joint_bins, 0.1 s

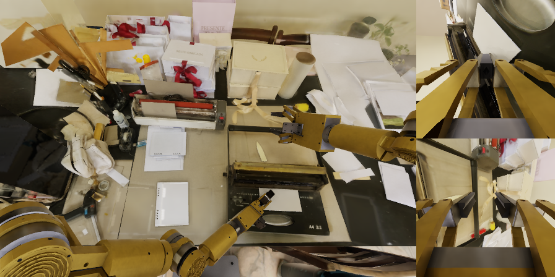R joints -16 56 31 -94 44 89 -27, 631 -222 206, 64 13 -76, 77 -7 64, 43. L joints 1 106 61 -74 5 35 -55, 422 -215 48, 47 -71 -52, -29 44 -85, 0. Camera 306 34 703, 47 -5 -88, -4 -100 4

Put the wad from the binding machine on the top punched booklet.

128 128 128 128 128 128 128 125 129 128 128 129 129 128 128 0
